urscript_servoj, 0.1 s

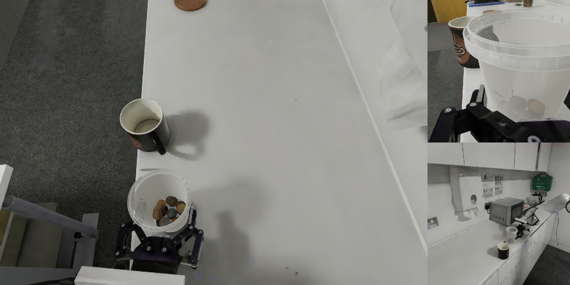R joints -18 38 5 -98 74 99 47, 665 91 53, 15 95 -26, 99 -16 -2, 88. Camera 745 -30 546, 3 45 -89, 100 -7 0
servoj([-0.3088, 0.6561, 0.0876, -1.7163, 1.2883, 1.7307, 0.8134])
rq_move(0)

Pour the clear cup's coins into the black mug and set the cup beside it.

servoj([-0.2968, 0.6378, 0.0862, -1.7535, 1.2959, 1.7800, 0.7823])
